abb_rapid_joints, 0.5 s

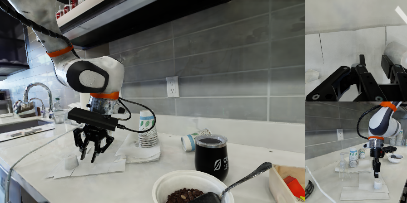R joints -3 -5 28 -153 31 137 -48, 315 205 42, -24 23 -94, -69 64 34, 29. Camera 130 -317 268, 70 71 -9, 71 -71 -6
MoveAbsJ [-3.5,-4.8,28.5,-153.2,31.0,136.7,-47.7], vmax, fine, tool0;
g_MoveTo 29.1;

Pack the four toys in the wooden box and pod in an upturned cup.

MoveAbsJ [-3.2,-0.8,28.7,-153.2,30.5,140.2,-49.2], vmax, fine, tool0;
g_MoveTo 29.5;
